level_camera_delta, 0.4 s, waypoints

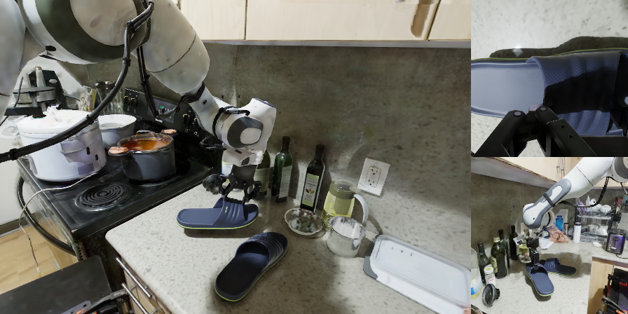R 8 463 654, -23 97 -1, 97 23 6, 58. Camera 559, 1 41 91, 100 -3 0

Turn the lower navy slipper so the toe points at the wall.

R497498499500494500461
